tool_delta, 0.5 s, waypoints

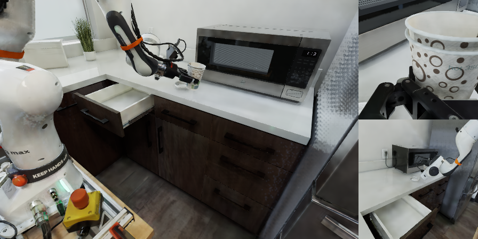R 90 316 866, 92 35 16, 17 0 -99, 72. Camera 405, 1 55 84, 100 -2 0

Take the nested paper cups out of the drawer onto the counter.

R499529540504515501499
